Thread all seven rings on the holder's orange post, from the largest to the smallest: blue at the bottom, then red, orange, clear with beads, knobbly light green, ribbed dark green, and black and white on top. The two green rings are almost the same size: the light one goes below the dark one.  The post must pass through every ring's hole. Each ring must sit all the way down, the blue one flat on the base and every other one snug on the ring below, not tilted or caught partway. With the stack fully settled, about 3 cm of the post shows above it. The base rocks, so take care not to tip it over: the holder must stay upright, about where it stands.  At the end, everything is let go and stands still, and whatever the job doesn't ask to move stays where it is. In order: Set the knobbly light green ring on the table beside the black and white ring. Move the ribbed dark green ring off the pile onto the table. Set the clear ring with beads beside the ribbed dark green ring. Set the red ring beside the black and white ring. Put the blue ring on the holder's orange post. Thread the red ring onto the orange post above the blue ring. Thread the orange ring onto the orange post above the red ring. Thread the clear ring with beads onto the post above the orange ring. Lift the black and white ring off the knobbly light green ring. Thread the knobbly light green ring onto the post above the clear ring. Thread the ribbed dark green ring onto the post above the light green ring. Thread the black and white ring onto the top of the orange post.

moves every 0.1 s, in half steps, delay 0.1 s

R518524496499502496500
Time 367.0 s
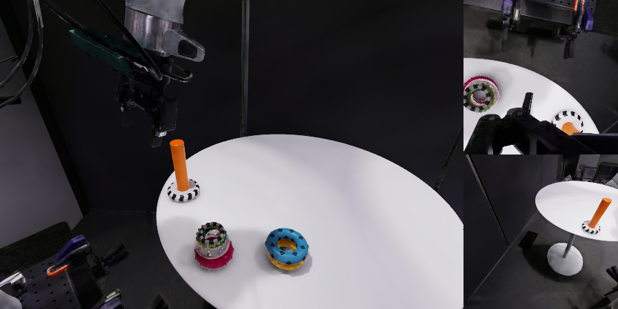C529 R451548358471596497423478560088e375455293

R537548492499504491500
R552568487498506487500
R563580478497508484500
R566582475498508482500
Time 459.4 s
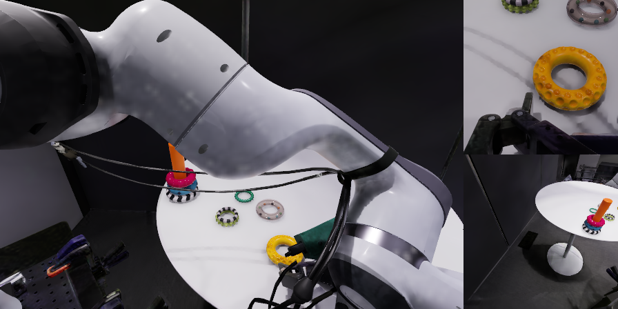C529 R532616342463562569589501546088e457509310

R496498499
R496498499
R496498501
R496498501
R496498501
R492502512
R486506521
R484508528
R486508527
R489506524
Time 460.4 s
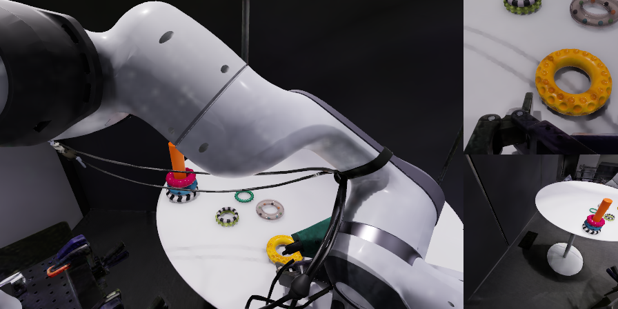C529 R531617343462562569588502547088e457509311

R494506521
R497506520499504496500
R499506521500506494500
R499504521502506494500
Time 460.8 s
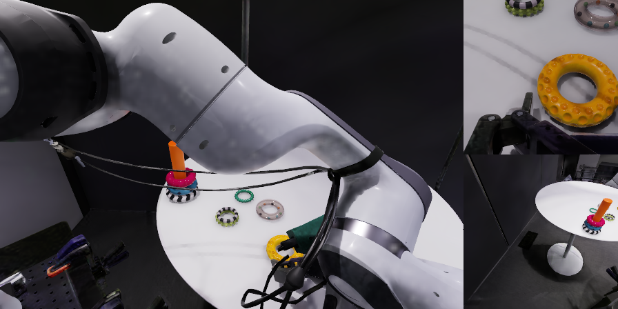C529 R529618346461562568588503548088e457508313

R499504521502506494500
R500502517502506494500
R504500514504506495500
R504500512504506495500
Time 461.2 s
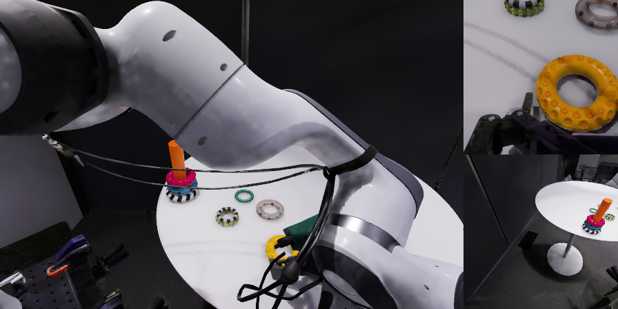C529 R528619347461562568588503548088e456508314

R506500513504506495500
R507500511504506495500
R505498510504504495500
R504496506
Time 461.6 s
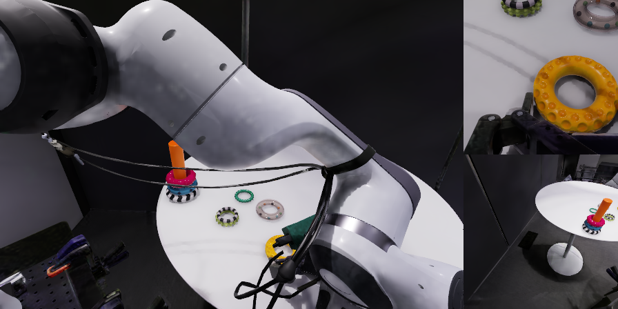C529 R528619348463562569589502546088e456507314

R503496503
hold
hold
hold
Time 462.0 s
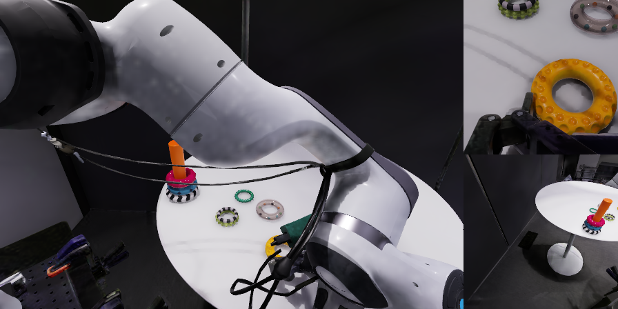C529 R528618349464562569589501546088e456506314

hold
hold
hold
hold
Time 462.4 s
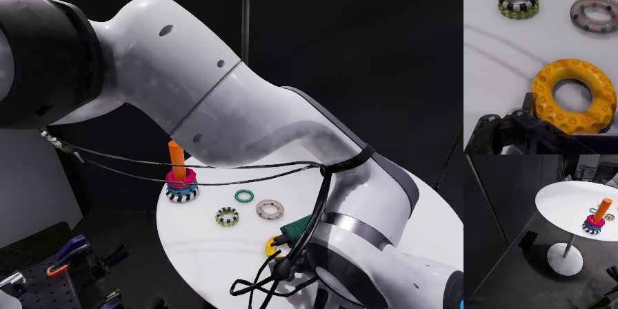C529 R528618348464562570589500545088e456506314

hold
hold
R500502500500500500460
R501502498500500500460
R501502498500500500460
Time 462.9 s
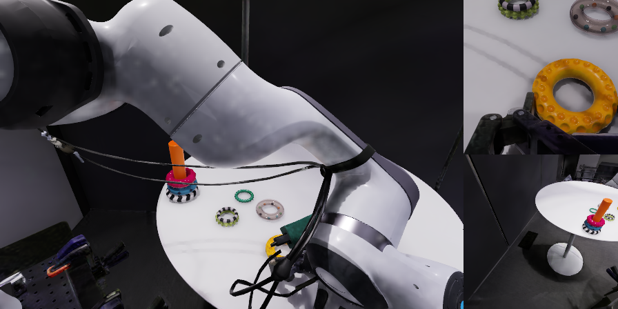C529 R528618348464562570589500545084e456506313

R501502498500500500460
R501502498500500500460
R501502498500500500460
hold
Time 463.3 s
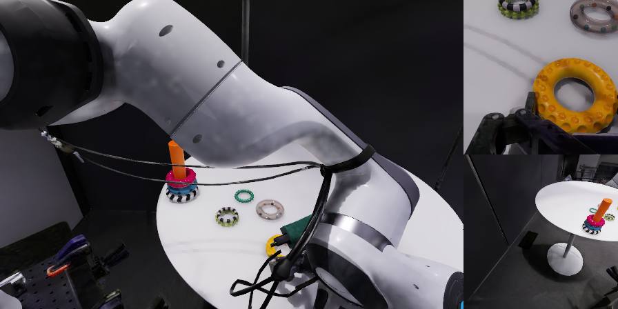C529 R529618348464562570589500545084e455505313

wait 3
R500490500
R500478500
R483444513
R465412526
R438384544
R413368558
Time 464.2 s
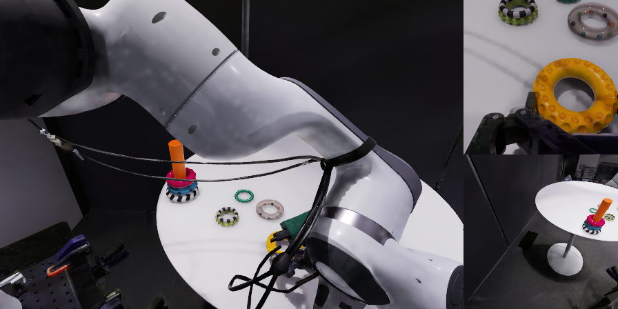C529 R528612350465562571589498545084e452500314

R393368568
R382376568496500505490
R376388568494502504490
R375396564492502504490
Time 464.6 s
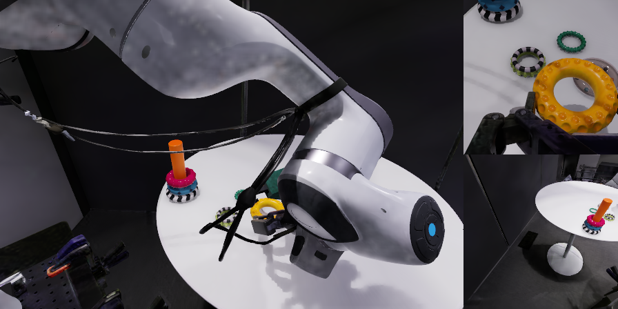C529 R517595360464560572589498546084e443486317

R373402563493502502490
R373406565493502502490
R382418558493502502490
R393430551495504502490
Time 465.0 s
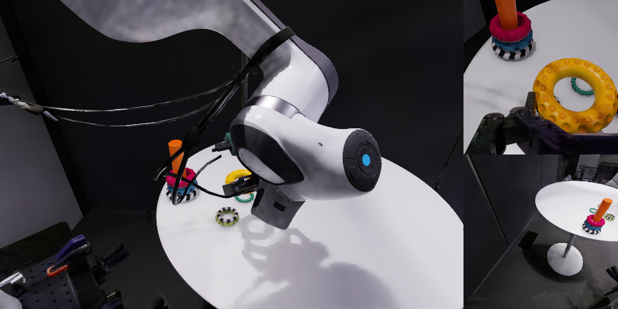C529 R500580373463560571588498547084e427471318

R403440546495504502490
R430458528495504502490
R434460532
R434460536
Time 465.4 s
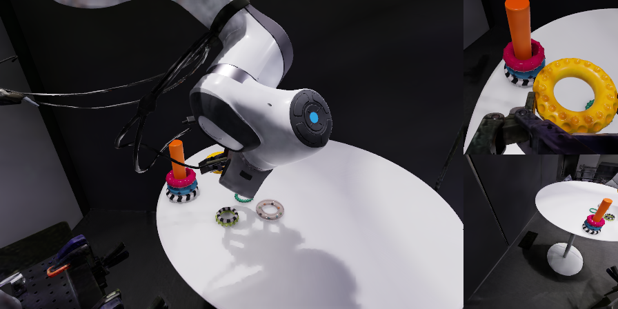C529 R489573380463560571588498547084e416463317

R426458546
R440464538
R438462544
R435462547
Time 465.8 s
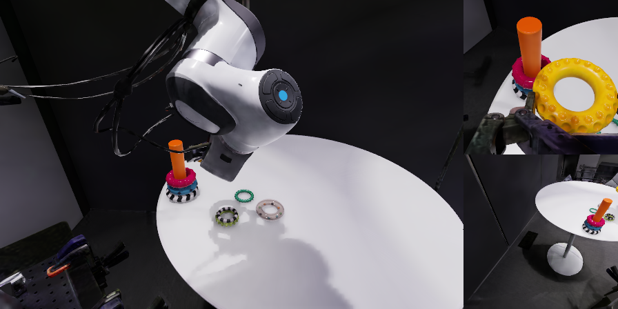C529 R481569386463561570588499548084e409460315

R428462553
R443468541
R440472544
R436476547
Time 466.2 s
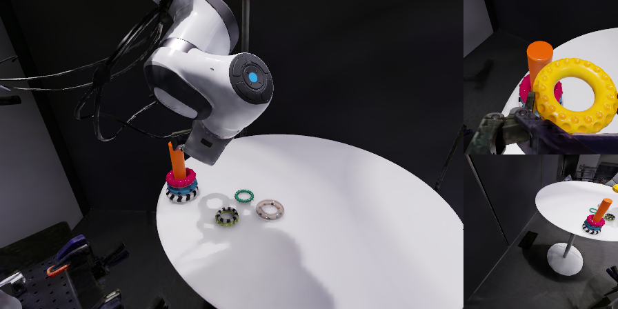C529 R473566392463561570588499548084e403458314

R432478552501506503490
R442480545
R449490537
R460498530
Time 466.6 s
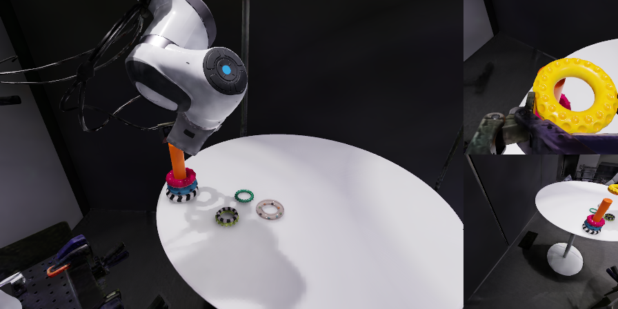C529 R464565399463561570588499547084e398456313

R465504526
R470504525
R473502522
R478500520
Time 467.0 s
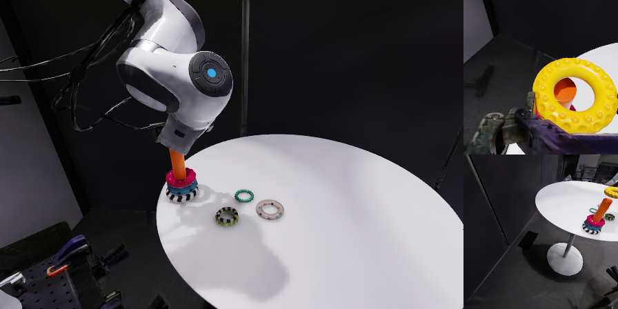C529 R459567403463561570588499547084e396456313

R481498519
R483496517
R483496517
R484496515
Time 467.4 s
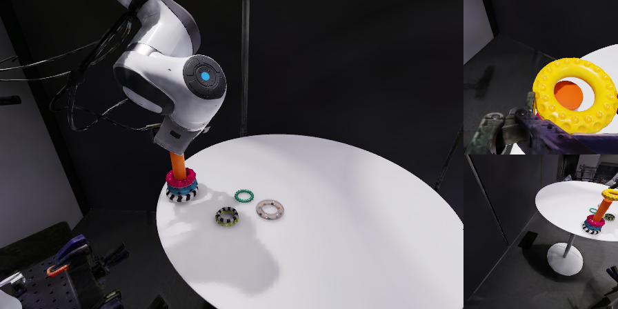C529 R457568405463561570589500546084e396456313

R487494512
R490492509
R495490509
R495490507
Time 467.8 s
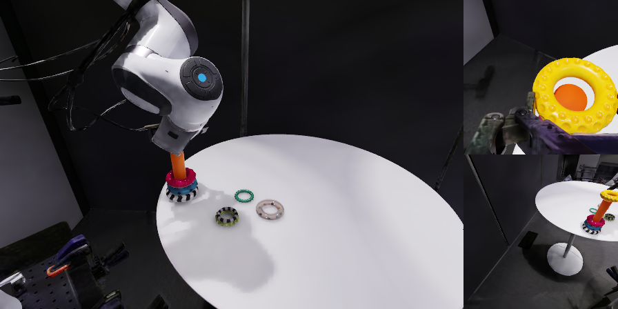C529 R456569406463561570589500546084e396456314

R496490505
R497492501
R498494499
hold
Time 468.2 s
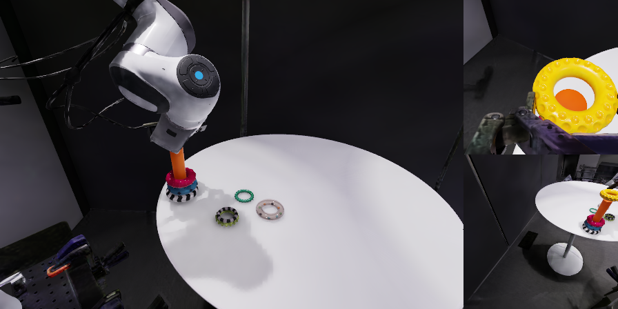C529 R455567407464561571589499546084e395456313

hold
hold
hold
hold
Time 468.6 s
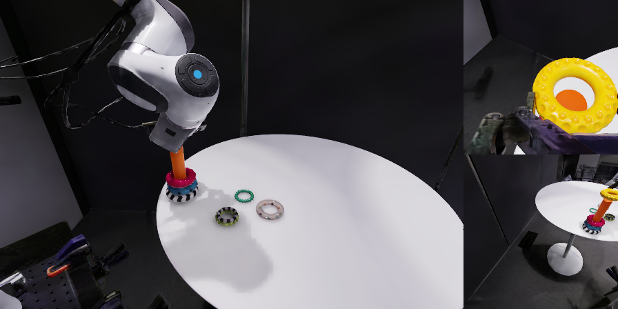C529 R455567406464560571589500545084e395456313

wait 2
R500508500
R501516498
R501520498
R502524501
R504528501
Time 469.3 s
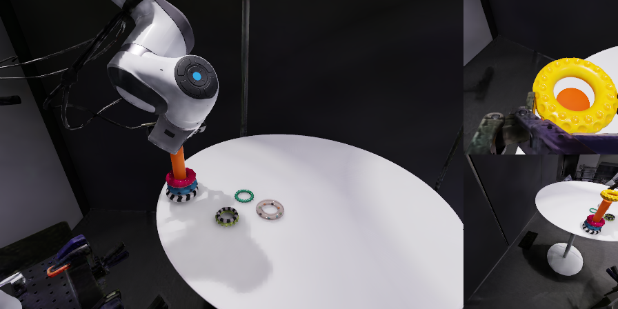C529 R455568406464561571589501545084e395456313

R505532504
R505534504
R507534505
R508538503
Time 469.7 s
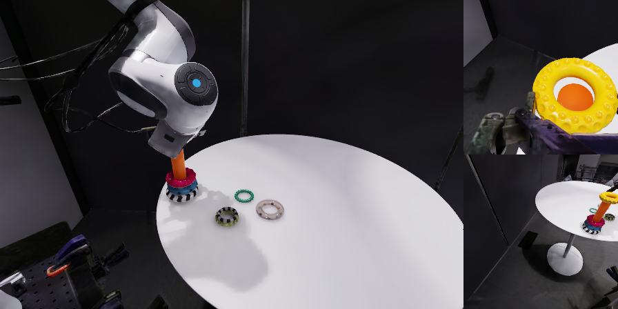C529 R455571406464561571590501544084e396456314

R508540503
R509562505
R510582508
R509594510
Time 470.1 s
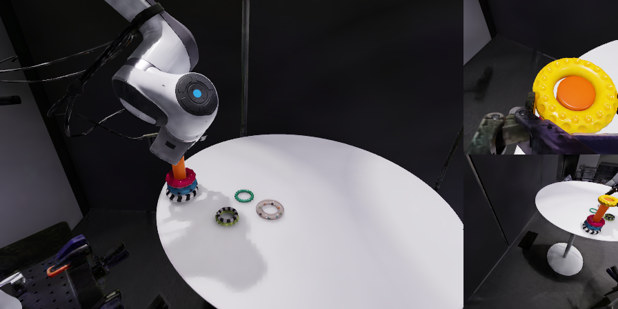C529 R455577406465560571590501544084e399457317

R509594510501494496490
R511578510501494496490
R512564513501496496490
R514552514
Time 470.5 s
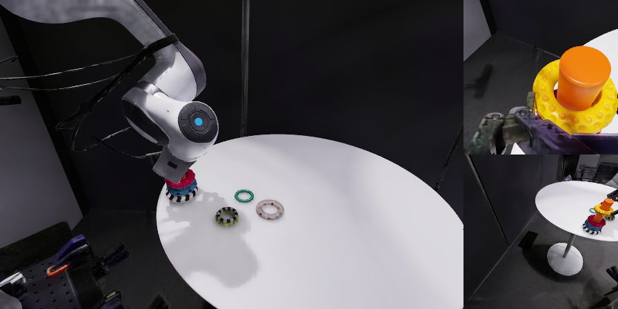C529 R454588406464561571590501544084e405460322

R512544513501496496490
R512540513501496496490
R512536513503496497490
R511534512503496497490
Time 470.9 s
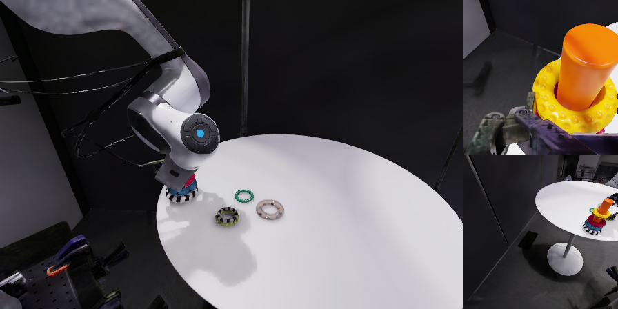C529 R455592406465561571590501544084e408462325

R511530512503494497490
R509530512501494496490
R509530512503496497490
R509524512
